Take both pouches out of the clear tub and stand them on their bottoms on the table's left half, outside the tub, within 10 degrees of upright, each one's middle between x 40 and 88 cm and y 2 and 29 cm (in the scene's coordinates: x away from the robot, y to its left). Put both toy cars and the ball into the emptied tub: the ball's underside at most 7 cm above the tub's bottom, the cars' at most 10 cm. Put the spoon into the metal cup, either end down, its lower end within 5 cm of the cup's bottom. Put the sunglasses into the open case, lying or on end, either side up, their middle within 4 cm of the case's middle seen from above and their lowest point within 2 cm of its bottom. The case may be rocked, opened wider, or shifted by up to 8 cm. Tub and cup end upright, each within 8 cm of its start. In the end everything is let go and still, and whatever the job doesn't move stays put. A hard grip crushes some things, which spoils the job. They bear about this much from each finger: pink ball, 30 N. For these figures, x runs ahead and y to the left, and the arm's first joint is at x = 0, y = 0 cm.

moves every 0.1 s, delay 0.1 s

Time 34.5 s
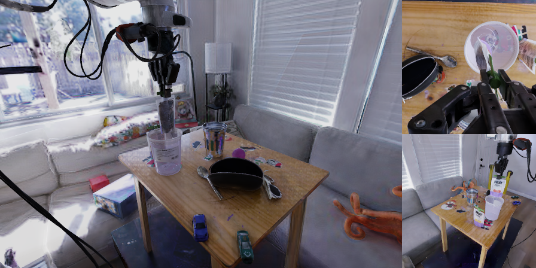C523 R473533404500600499433501574018e401489313

R501499504
R500498503
R499497502
R499498501
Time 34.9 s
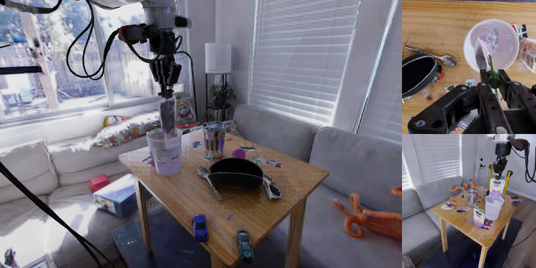C523 R474534405500600499433501574018e402489314

hold
hold
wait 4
R504497513500494500490
R508494527500488500490
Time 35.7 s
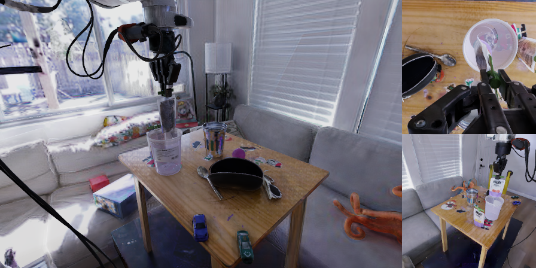C523 R474533406500600499433500574018e403490315

R510492533500485500490
R513493540500482500490
R516493545500480500490
R515494540500481500490
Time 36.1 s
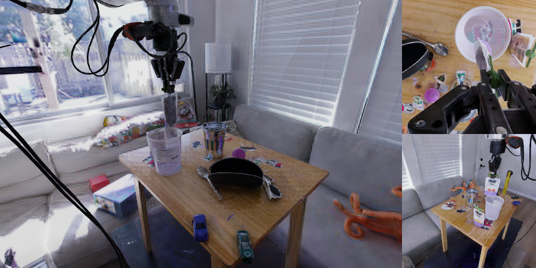C523 R475532414500600500425500566018e407491321

R516496543500480500490
R517497545500479500490
R515498540500481500490
R515508539500482500490
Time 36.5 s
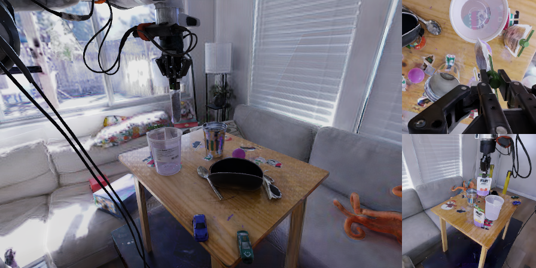C523 R478532426500600500415500553018e415495331

R515517538500482500490
R514521534500483500490
R511529527501486500490
R509535521502489500490
